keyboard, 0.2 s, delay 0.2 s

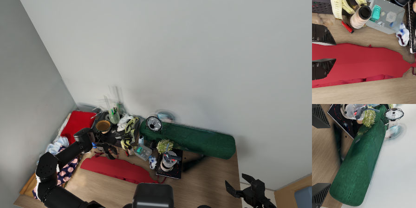R 455 963 306, -24 57 78, 94 -4 32, 108. L -298 1125 503, 32 94 -10, -28 -1 -96, 30. Camera 1243, 1 74 67, 100 -1 0

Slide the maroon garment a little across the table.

L> a29 r27 s17 x1
